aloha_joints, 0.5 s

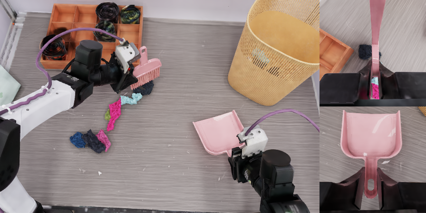R joints 9 27 19 -31 -9 -7, 197 -252 90, 74 27 -62, 34 -94 1, 25. L joints -22 106 67 4 30 19, 429 54 114, 47 -73 -49, -83 -55 2, 10. Camera 4 -33 863, 40 1 -92, 5 -100 2
[-0.376, 1.855, 1.174, 0.073, 0.532, 0.325, 0.11, 0.149, 0.466, 0.331, -0.545, -0.149, -0.122, 0.29]

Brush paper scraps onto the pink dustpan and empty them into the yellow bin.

[-0.345, 1.807, 1.150, 0.003, 0.587, 0.352, 0.00, 0.540, 0.605, 0.367, -0.396, 0.190, 0.174, 0.00]
